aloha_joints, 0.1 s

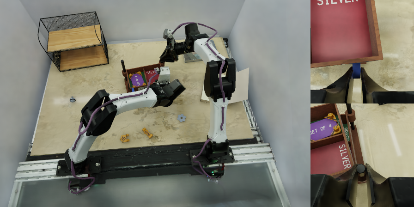R joints 6 127 109 -40 -65 -55, 486 -112 162, 12 93 -36, 99 -14 -2, 15. L joints -62 128 99 -29 -48 -50, 335 -97 83, 81 4 -58, 5 -100 0, 12. Camera -166 -35 902, 47 -3 -88, -8 -100 -1
[-1.080, 2.227, 1.720, -0.513, -0.836, -0.872, 0.14, 0.098, 2.211, 1.896, -0.703, -1.139, -0.965, 0.17]

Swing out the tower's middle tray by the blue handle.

[-1.098, 2.014, 1.364, -0.272, -0.751, -0.703, 0.00, 0.090, 2.198, 1.859, -0.666, -1.118, -0.953, 0.00]
